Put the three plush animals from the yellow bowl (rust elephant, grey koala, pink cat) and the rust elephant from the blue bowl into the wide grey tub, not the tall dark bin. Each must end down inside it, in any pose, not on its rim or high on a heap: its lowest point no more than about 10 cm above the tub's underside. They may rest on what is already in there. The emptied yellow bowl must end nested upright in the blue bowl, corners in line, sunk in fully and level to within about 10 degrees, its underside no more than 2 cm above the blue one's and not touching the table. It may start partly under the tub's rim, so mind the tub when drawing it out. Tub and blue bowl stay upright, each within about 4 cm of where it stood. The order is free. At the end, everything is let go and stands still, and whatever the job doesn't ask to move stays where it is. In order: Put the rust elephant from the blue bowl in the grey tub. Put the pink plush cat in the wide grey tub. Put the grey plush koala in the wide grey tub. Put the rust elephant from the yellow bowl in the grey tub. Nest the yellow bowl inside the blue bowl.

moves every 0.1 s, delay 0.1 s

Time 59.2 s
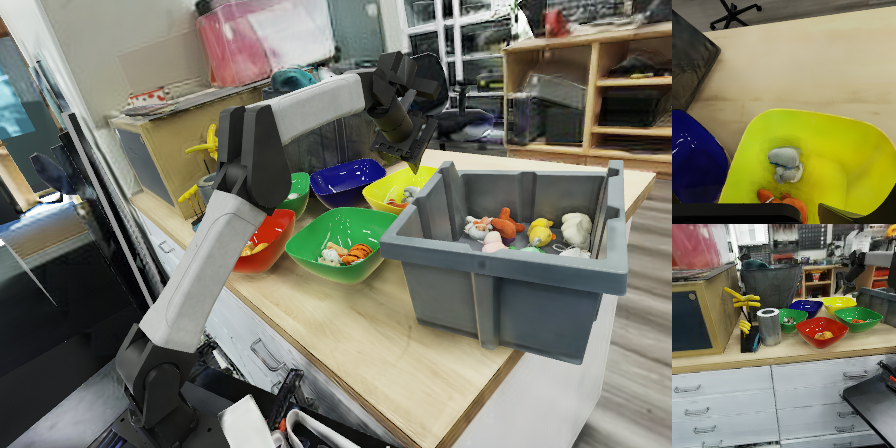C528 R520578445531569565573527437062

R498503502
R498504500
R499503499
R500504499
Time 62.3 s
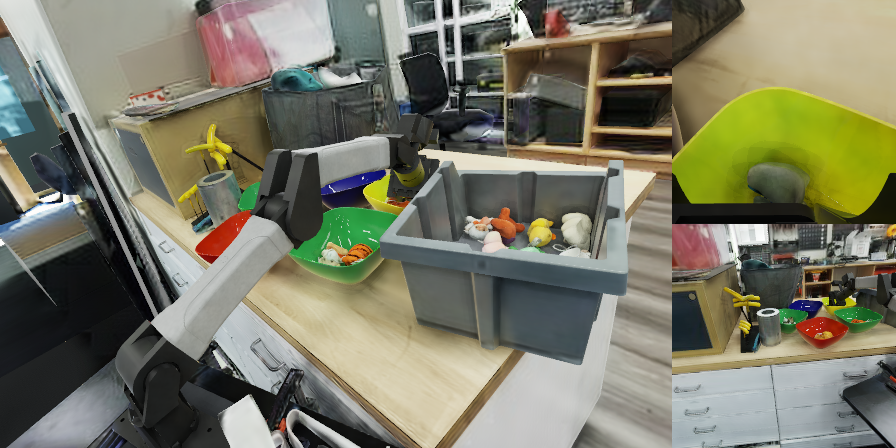C528 R524608457518564575591517463053

R495503502500497500495
R496502502500497500495
R496503501500498500495
R498502501500498500495
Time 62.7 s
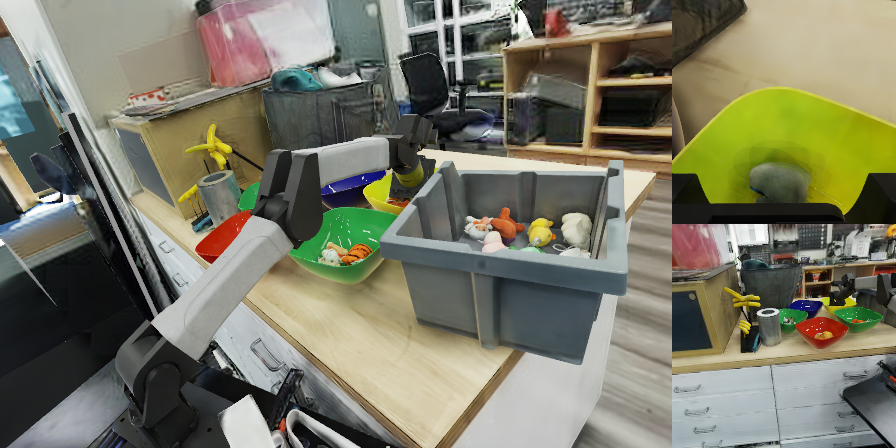C528 R523608457517563575592517464043

R498502500500499501495
R498502500500499501495
R499501500500500501495
R499501500500500501495
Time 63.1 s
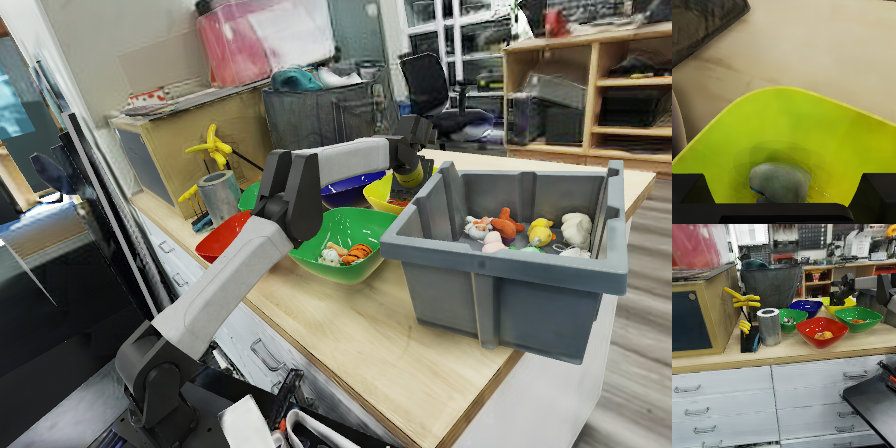C528 R523608457517563576592517465038

R499501500500500501495
R500501500500500500507
hold
R500496499
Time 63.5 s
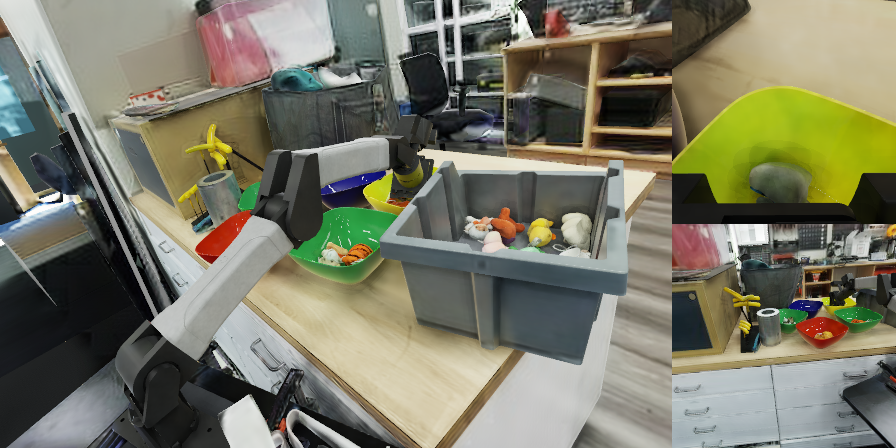C528 R523608457517563576592517466037

R501490499501500500500
R502478498503500498500
R503467497505501497500
R503453495506501495500
